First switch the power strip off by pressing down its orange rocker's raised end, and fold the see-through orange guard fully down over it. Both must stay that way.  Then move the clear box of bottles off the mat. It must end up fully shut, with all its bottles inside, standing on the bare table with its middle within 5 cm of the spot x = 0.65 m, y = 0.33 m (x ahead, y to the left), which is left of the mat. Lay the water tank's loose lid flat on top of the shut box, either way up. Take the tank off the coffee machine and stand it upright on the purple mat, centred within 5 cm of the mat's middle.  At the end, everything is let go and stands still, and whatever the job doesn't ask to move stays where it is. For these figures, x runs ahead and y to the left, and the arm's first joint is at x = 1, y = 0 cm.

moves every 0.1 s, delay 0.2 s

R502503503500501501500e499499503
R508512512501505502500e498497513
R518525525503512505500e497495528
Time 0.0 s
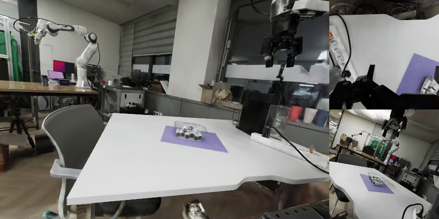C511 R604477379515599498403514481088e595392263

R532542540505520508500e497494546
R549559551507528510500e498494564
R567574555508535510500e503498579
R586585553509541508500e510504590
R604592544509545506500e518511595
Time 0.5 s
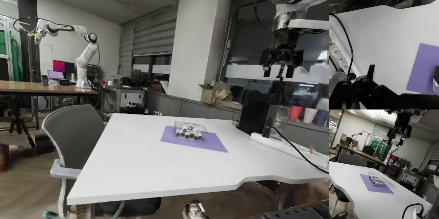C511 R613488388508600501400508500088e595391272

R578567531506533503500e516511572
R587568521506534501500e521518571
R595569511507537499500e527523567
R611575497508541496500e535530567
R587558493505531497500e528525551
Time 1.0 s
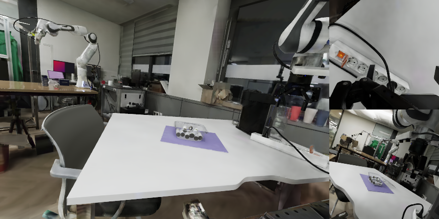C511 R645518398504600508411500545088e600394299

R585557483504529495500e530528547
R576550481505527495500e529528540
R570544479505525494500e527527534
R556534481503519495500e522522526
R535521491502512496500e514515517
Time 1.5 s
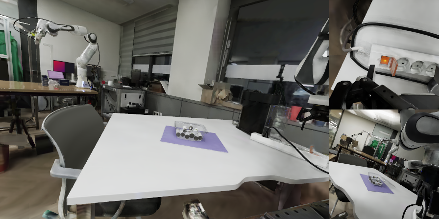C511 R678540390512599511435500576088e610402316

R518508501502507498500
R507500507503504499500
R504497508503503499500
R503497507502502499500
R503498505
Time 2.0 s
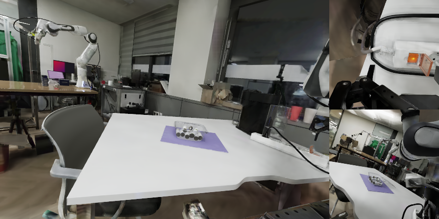C511 R688547385517598509445501584088e615407321

R502499504
R501500503
R500501502
hold
hold
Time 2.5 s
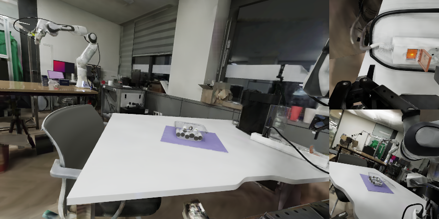C511 R689547386518598511446500584088e615407321

hold
hold
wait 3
R500505505503500497460
R500511510505500493460
R498517513506500490460
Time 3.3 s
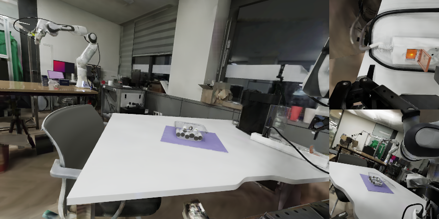C511 R689547387518598511447500585087e615407322

R495522512506500489460
R494523511506500489460
R496522510506501489460
R499520506504501491460
R501518502503501494466
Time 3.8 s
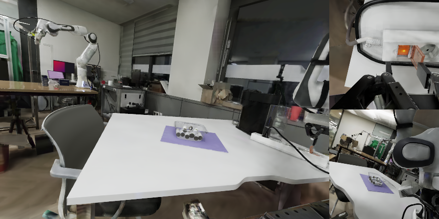C511 R689553393530593519447499585039e615412328

R502516498501500497477
R503515497500500498487
R502514498
R502515500
R502516501
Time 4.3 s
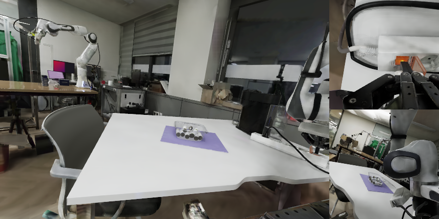C511 R688560394536591522447500585000e615418335

R502517501
R502514500
R501512498
R500512498
R500512498
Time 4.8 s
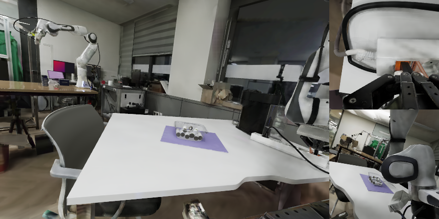C511 R689563395537590523447500585000e616420336

R500492498
R500471498
R500471497
R498474496
R495482494498500503500
R493490491498500503500
R494495489497499502500
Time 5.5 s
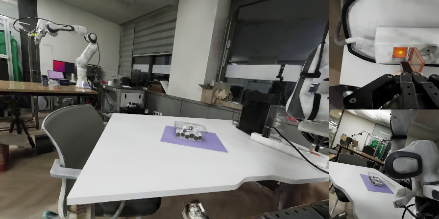C511 R690557397538589524447499585000e614418335

R494495490
R496496493
R497497497
R499498499
hold
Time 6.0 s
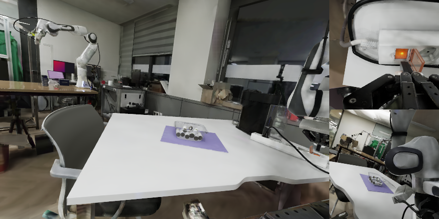C511 R689556394536591522448500585000e613416333

R502500501
R502501501
R502501502
R501501502
R501501502
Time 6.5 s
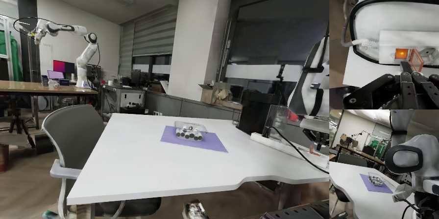C511 R689555394536591522446501584000e612415333

R501501502
R501501502
R501501502
R501501502
R502501502
R502501501
R502501501
R501502501
R501502501
R501502500
R499491505
R497480510
R490480520
R482484529
R480498526
R483511520501502502500
R494520506501503501500
R503525496501503501500
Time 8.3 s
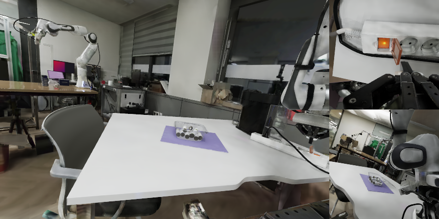C511 R684551403536591523445501583000e608415334

R509519488501503500500
R513511485502503500500
R514507483503502500500
R512505484503501500500
R507503487
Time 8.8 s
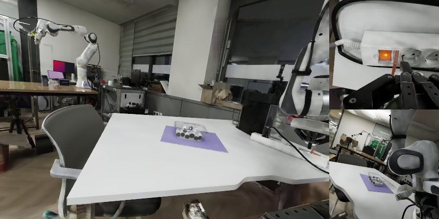C511 R687558399536591520447502585000e610418337

R503505490
R499507493
R497509495
R497507496
R497507496
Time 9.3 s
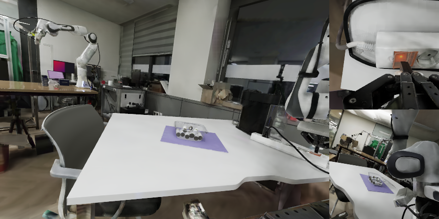C511 R690560396536591520448501586000e614419336

R498507496
R498508496
R497509496
R497509496
R496509495
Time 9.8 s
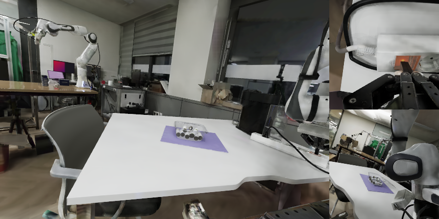C511 R690561395536591521448501586000e615420336

R496509495
R496509495
R496509495
R496509495
R496509495
R496509495
R495489494
R494469494
R486452489497494504530
R475438483495489508530
R464432477492485512527
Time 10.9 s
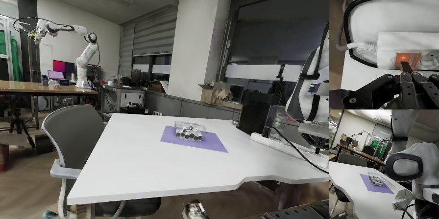C511 R691558396537591521447501585003e614416333

R458430470491482515517
R465447473493487511507
R475466478497491507500
R484484483499495503500
R489497486499497501500
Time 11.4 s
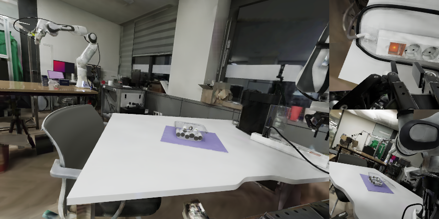C511 R683539392522596518436501577030e610404319

R491501490
R493500493
R495498495
R497496498
R499495499
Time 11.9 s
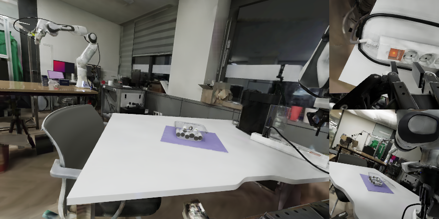C511 R680538389519597516433501574030e609401314

R500496500
R500498501
hold
R501501501
R501502501
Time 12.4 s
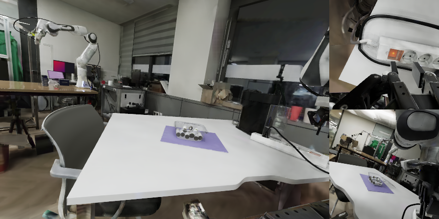C511 R679536388519597517433500574030e609400312

R501502501
R501502501
R501502501
R501502501
R501502501
R501502501
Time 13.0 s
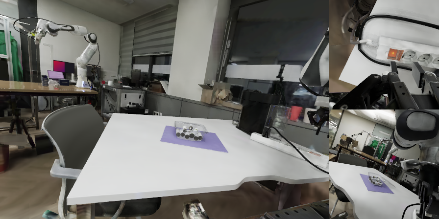C511 R679536388519597518433500574030e609400312

R501502501
R501502501
R501501501
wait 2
R501499502
R501499502
R482502519499495502500e497502506
R429507560496482505500e488507519
R348514604492465511500e475515535
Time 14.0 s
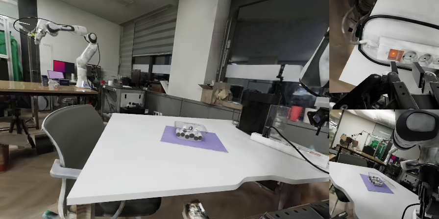C511 R679537389519596518433500574030e608401314

R363513590493469510500e477514532
R407510558494480507500e484511524
R370512554492473509500e478515529
R311511548488462513500e469519532
R332507541490466512500e472516526
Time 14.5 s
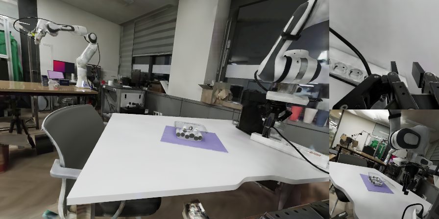C511 R636540416506598517413497550030e601403321

R383504525493478508500e479512519
R385503510492478508500e479513518
R403501500491480508500e484512515
R424499499493484507500e487509511
R454499499495490505500
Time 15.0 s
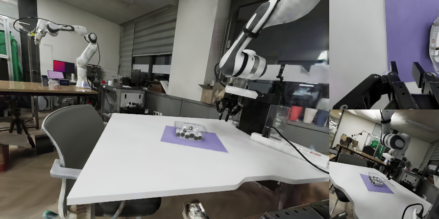C511 R582542428491599508402490517030e592407328

R485500498496495503500
R500500498497498502500
R502499497497498502500
R501499497497498502500
R499499497498498502500
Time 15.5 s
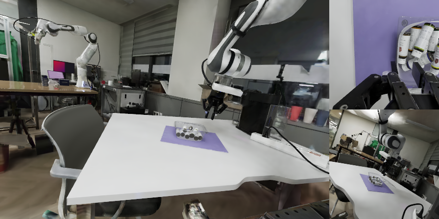C511 R567542428487599503401487508030e589409330

R499499499
hold
hold
hold
hold
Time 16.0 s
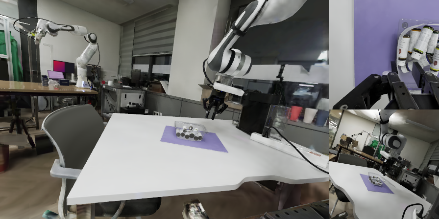C511 R567542428485599501401485507030e589410331

R498515503
R496529507
R495535509
R495538511
R495536512
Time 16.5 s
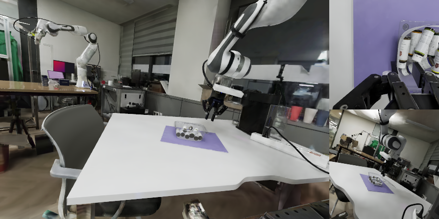C511 R566545427485599500401485507030e589411332

R497525511
R497521510
R497517508
R497516507503500499500
R498512506
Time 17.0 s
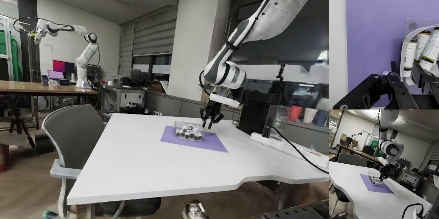C511 R565556429484599499401485507030e589418339

R498511506503500499500
R499510506503500499500
R499510506503500499500
R498510506503500499500
R498511506503500499500
